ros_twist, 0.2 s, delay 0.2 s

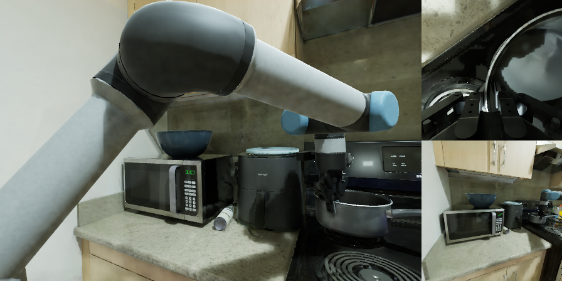R 672 -386 111, 3 -3 -100, 78 -63 4, 10. Camera 5 -292 308, 92 38 0, 38 -92 -3

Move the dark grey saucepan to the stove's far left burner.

twist: {linear: {x: 0.015, y: -0.015, z: -0.045}, angular: {x: 0.01, y: 0.02, z: 0.13}}
gripper: {position: 0.000}
